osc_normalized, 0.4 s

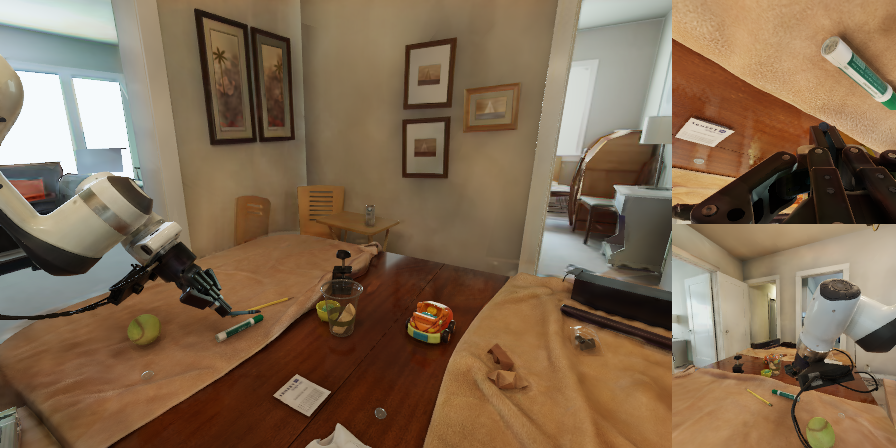R 421 174 91, 48 -42 -77, 62 78 -4, 7. Camera 192 -445 445, 64 72 -27, 75 -66 -1

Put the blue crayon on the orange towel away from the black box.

[0.058, 0.289, -0.008, -0.002, -0.005, -0.027, 0.99]
